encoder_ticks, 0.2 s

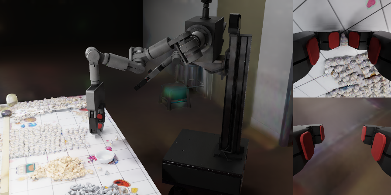R joints 104 -88 70 88 -13 -56 -158, 701 -420 -40, 74 -3 -68, 1 -100 5, 106. L joints -149 -92 50 -63 37 110 -154, 532 612 9, 0 0 -100, -13 99 0, 3. Torso joints 506. Base. Head 52 37. Camera -342 2122 855, 34 -88 -34, -93 -36 0
3230,1043,2848,3047,1904,1405,249,106,356,997,2617,1328,2467,3301,296,3,506,0,0,2048,2635,2470

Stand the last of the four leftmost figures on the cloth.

3230,1043,2848,3047,1904,1405,249,106,328,996,2604,1327,2498,3313,310,0,506,0,0,2048,2634,2470
